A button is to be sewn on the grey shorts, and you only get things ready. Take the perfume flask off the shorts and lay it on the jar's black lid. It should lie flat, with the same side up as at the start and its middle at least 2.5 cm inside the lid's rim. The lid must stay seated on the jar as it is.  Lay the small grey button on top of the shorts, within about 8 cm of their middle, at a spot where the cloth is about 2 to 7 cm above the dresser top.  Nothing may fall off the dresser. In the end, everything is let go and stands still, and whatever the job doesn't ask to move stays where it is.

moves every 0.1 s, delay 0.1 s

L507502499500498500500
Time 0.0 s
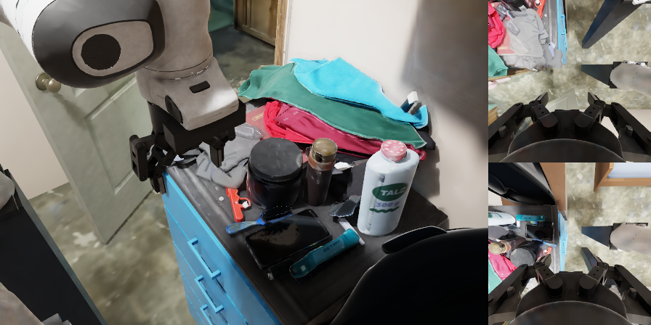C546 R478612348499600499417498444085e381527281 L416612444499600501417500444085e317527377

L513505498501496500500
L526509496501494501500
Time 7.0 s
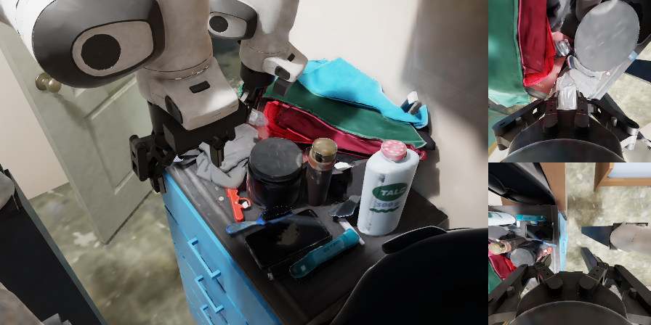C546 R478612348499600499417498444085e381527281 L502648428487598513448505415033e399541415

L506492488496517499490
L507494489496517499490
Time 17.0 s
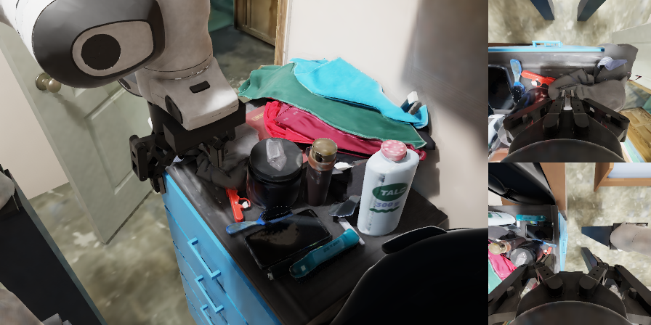C546 R478612348499600499417498444085e381527281 L483663411520595523443492582010e384530411

L501503513505500495490
L500503511503500496490
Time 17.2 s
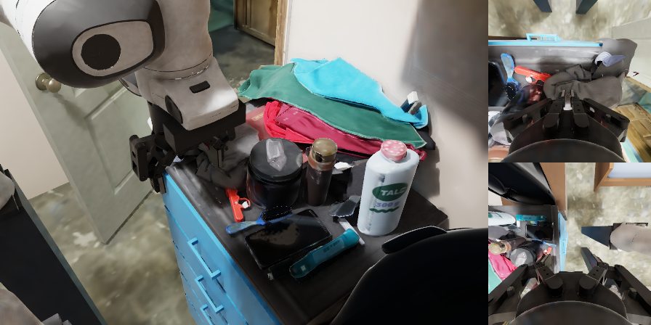C546 R478612348499600499417498444085e381527281 L483664414523594526443491582010e385530411

L502504507
L503505504
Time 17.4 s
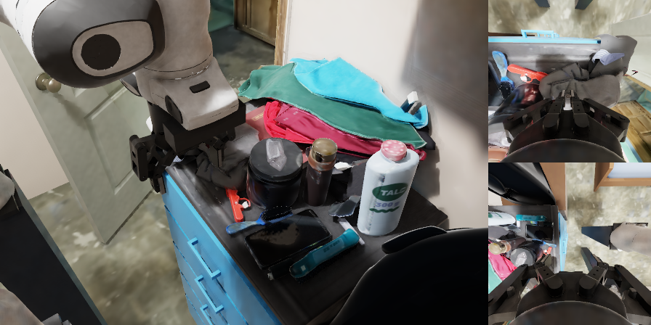C546 R478612348499600499417498444085e381527281 L483664416524593527443491582010e385530412

L504507502
L505505503
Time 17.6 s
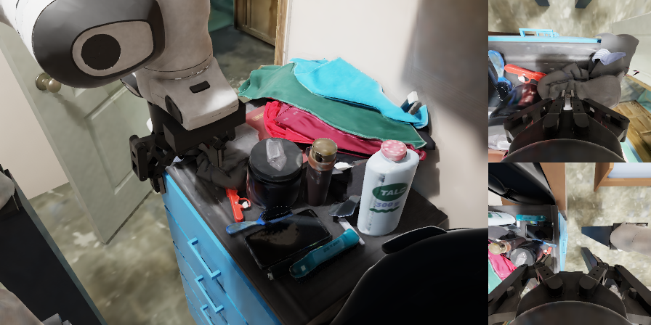C546 R478612348499600499417498444085e381527281 L483666416524593527443491582010e386531412

L504505502
L502504502
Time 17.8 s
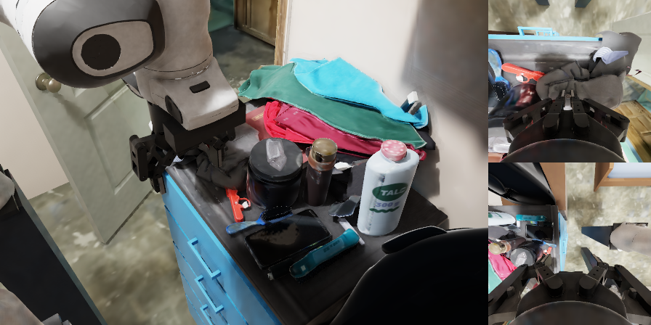C546 R478612348499600499417498444085e381527281 L484667417524593527443491582010e387532413

L502501500
L502499500
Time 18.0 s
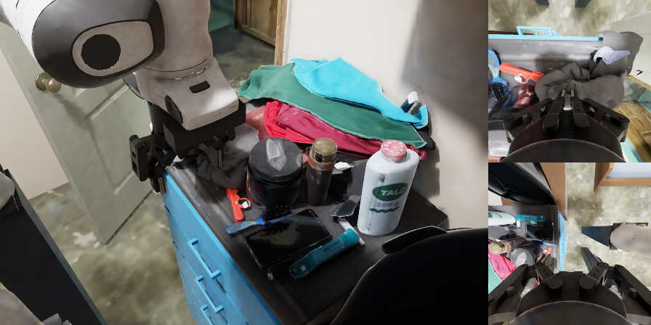C546 R478612348499600499417498444085e381527281 L484668417524593527443491582010e388532413

L502499499
hold
hold
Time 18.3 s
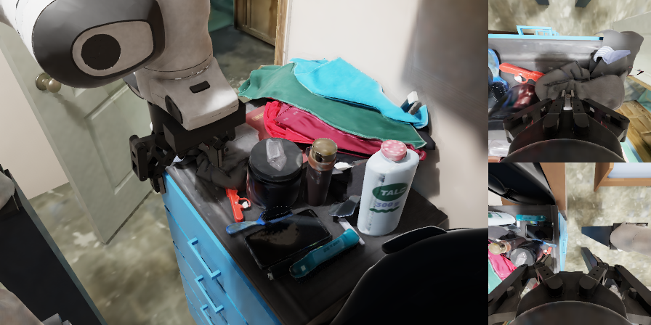C546 R478612348499600499417498444085e381527281 L484668417524593527443491582010e388532413

hold
hold
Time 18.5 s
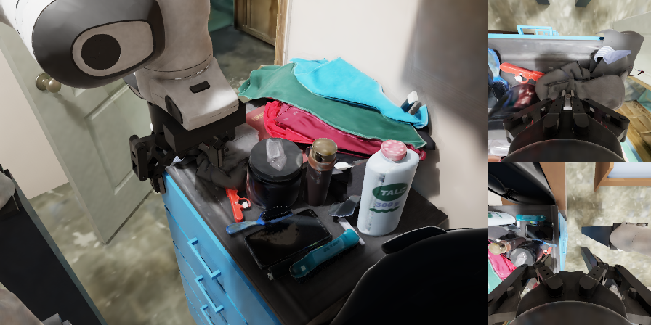C546 R478612348499600499417498444085e381527281 L484668417525593527443491582010e388532413

hold
hold
L500499500500501500514
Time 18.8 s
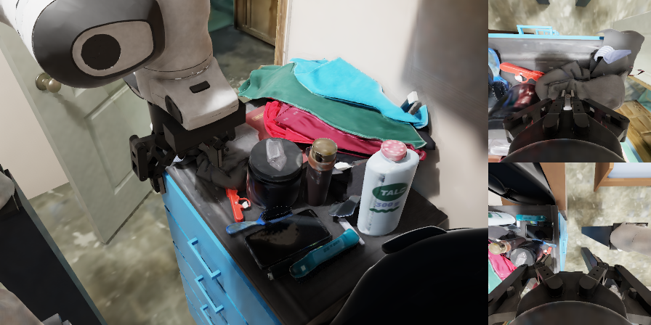C546 R478612348499600499417498444085e381527281 L484668417525593527443491582010e388532413

L500499500500501500511
L500500500500500500511
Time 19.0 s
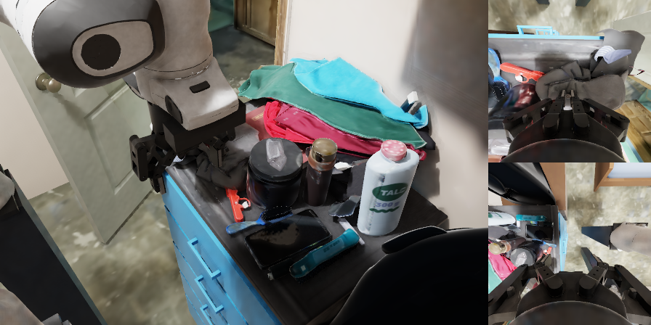C546 R478612348499600499417498444085e381527281 L484668417525593527443491582017e388532413

hold
L498494499
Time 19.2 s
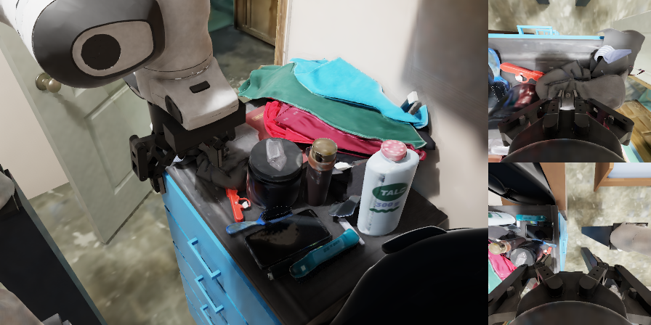C546 R478612348499600499417498444085e381527281 L484668417525593527443491582021e388532413

L497488497
L495478495
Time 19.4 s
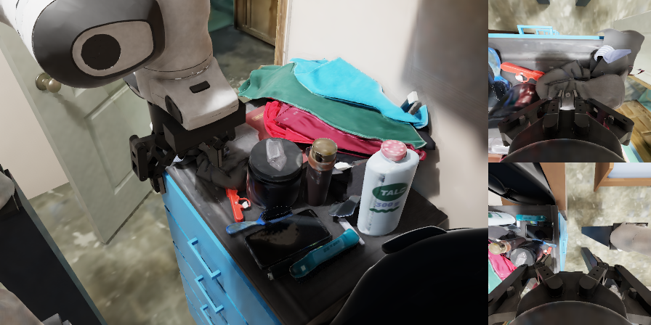C546 R478612348499600499417498444085e381527281 L484666416525593527443492582021e386531412

L494473495
L494469496
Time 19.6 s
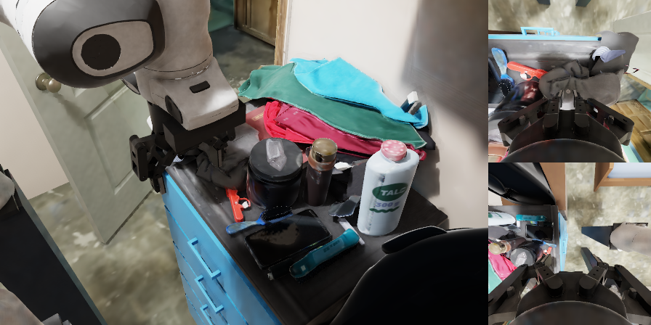C546 R478612348499600499417498444085e381527281 L484662415526593527443492582021e383529410

L494467497
L495472497
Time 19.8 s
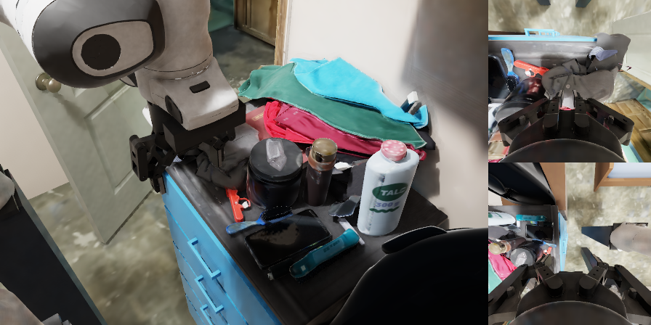C546 R478612348499600499417498444085e381527281 L483655415526593527443492582021e378526407

L496477498
L497490498
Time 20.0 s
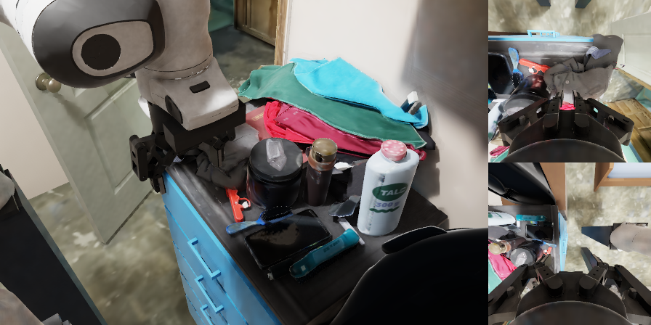C546 R478612348499600499417498444085e381527281 L482648414526593528443491582021e373524404

L498498500
L498502500
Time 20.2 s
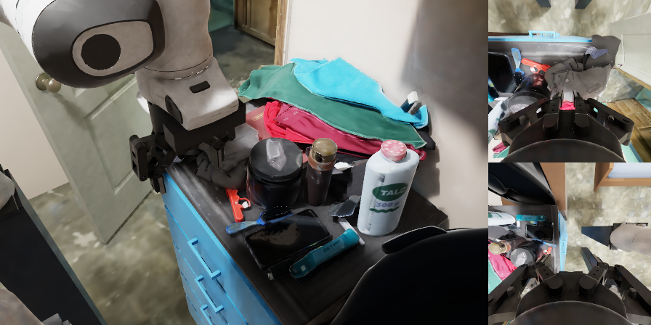C546 R478612348499600499417498444085e381527281 L482647414525593527443491582021e372523403

hold
hold
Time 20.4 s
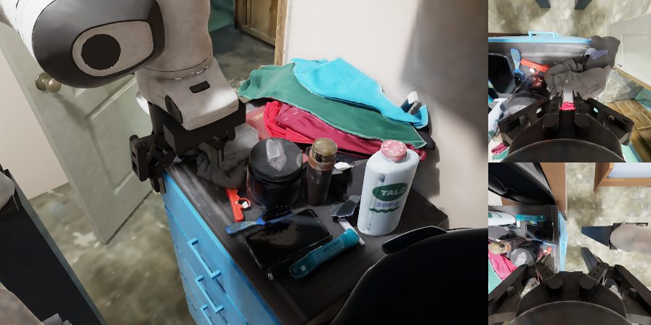C546 R478612348499600499417498444085e381527281 L482648414525593527443491582021e372523403

hold
hold
hold
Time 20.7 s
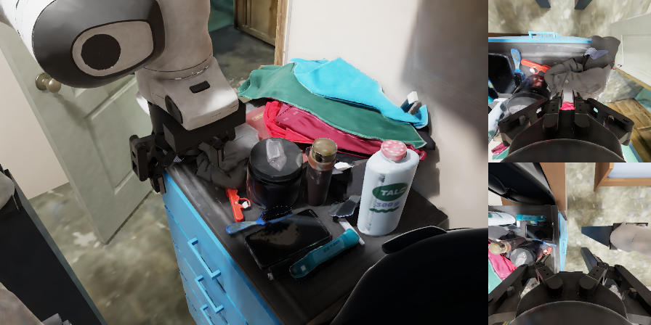C546 R478612348499600499417498444085e381527281 L482648414525593527443491582021e372523403

hold
hold
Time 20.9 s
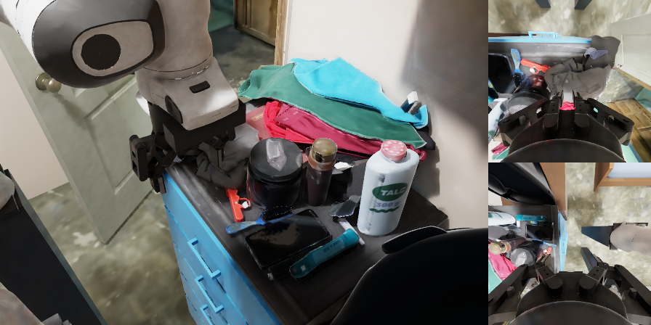C546 R478612348499600499417498444085e381527281 L482648414525593527443491582021e372523403

hold
hold
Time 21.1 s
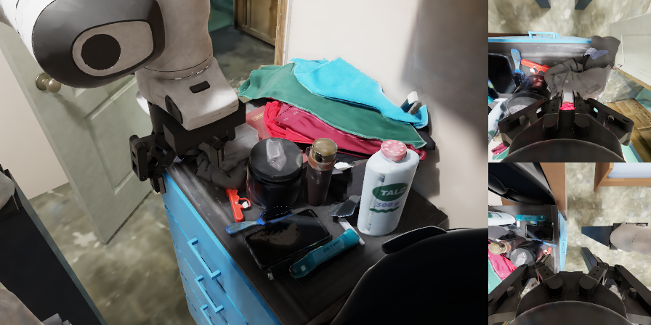C546 R478612348499600499417498444085e381527281 L482648414525593527443491582021e372523403

hold
hold
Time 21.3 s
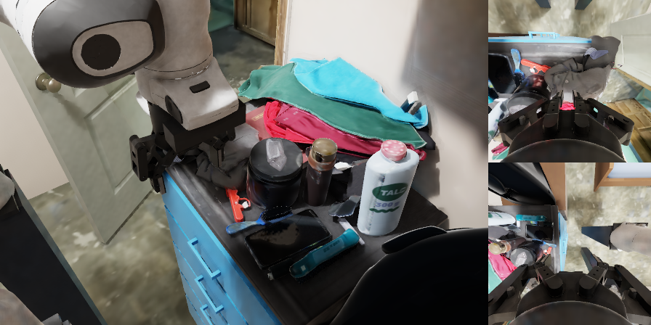C546 R478612348499600499417498444085e381527281 L482648414525593527443491582021e372523403

hold
hold
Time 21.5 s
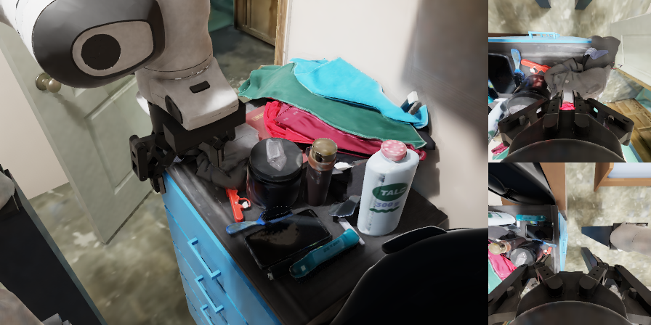C546 R478612348499600499417498444085e381527281 L482648414525593527443491582021e372523403

done
